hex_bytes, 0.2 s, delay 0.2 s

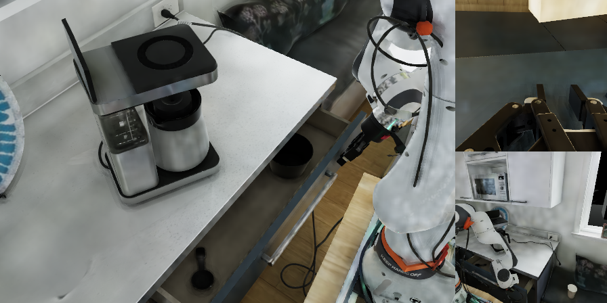R 334 958 789, -47 88 -5, -47 -30 -83, 32. Camera 1057, 0 76 65, 100 0 0

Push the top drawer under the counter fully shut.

71E7B18D17FE6F67A1A39
